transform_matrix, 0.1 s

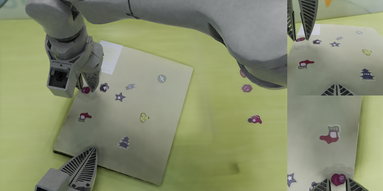R 522 158 56, 15 -2 -99, 25 97 2, 20. L 362 147 28, 83 -37 -42, -41 -91 0, 0. Camera 34 55 817, 51 -3 -86, -6 -100 0
right matrix: -0.956 0.254 0.149 0.522 0.253 0.967 -0.021 0.158 -0.149 0.018 -0.989 0.056; gripper: 0.020
left matrix: 0.383 -0.407 0.829 0.362 -0.173 -0.913 -0.369 0.147 0.907 -0.002 -0.420 0.028; gripper: 0.000

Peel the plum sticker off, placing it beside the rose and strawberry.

right matrix: -0.955 0.259 0.147 0.522 0.259 0.966 -0.016 0.158 -0.146 0.022 -0.989 0.058; gripper: 0.016
left matrix: 0.382 -0.408 0.829 0.362 -0.175 -0.913 -0.369 0.146 0.907 -0.004 -0.420 0.028
